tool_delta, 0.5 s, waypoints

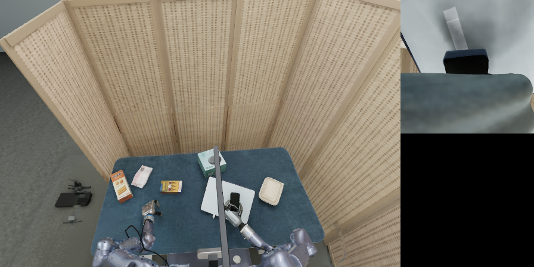R 176 1141 477, 33 41 85, -94 8 33, 54, tips -27 90 123, -42 136 140, -45 75 100, -54 73 77, -71 74 70. L -287 1236 482, 56 78 26, -48 5 87, 37, tips -2 93 119, 15 125 148, 22 79 88, 35 79 70, 53 83 64. Camera 1276, -2 74 68, 100 3 0

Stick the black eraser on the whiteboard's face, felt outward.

R508513506496504499476t500500500i500500500 L500500500500500500498t500500500i500500500
